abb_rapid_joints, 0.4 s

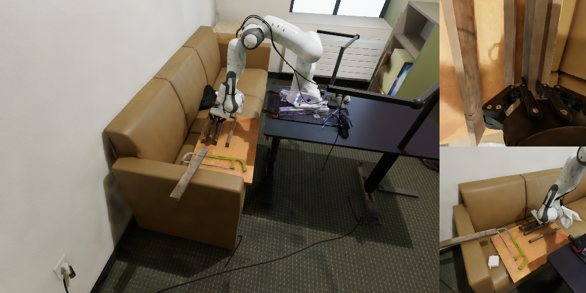R joints 4 69 5 -114 18 198 72, 533 50 107, 25 2 -97, 96 7 25, 23. Camera 151 1418 1197, 18 -71 -68, -97 -25 0
MoveAbsJ [3.5,68.8,5.5,-114.3,17.6,198.0,71.5], vmax, fine, tool0;
g_MoveTo 23.3;

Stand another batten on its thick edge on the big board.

MoveAbsJ [3.4,73.0,5.0,-110.7,18.0,201.2,72.0], vmax, fine, tool0;
g_MoveTo 0.3;
